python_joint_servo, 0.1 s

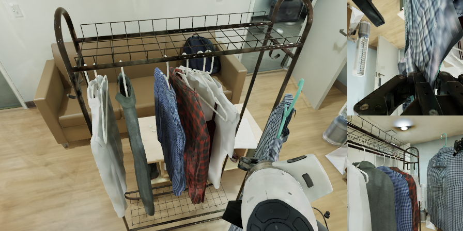R joints -9 -59 0 -137 -28 121 37, 356 -142 948, 59 -50 -64, 65 76 0, 16. Camera 98 157 1426, 71 -16 -69, -22 -98 0
arm.servo_j([-0.156, -1.038, 0.001, -2.394, -0.481, 2.112, 0.654])
arm.gripper.move(0.016)

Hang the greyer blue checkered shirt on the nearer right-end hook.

arm.servo_j([-0.176, -0.951, -0.037, -2.355, -0.505, 2.167, 0.652])
arm.gripper.move(0.000)
